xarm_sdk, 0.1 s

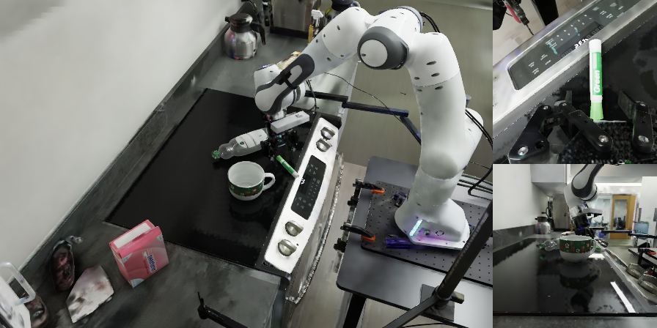R 480 -101 16, -33 26 -91, 61 79 0, 68. Camera 207 980 1084, 26 -67 -70, -93 -36 0
arm.set_servo_cartesian([480.2, -101.0, 16.0, 179.8, -24.9, 142.7])
arm.set_gripper_position(683)

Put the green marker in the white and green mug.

arm.set_servo_cartesian([479.8, -100.8, 16.4, 179.9, -25.2, 142.6])
arm.set_gripper_position(639)
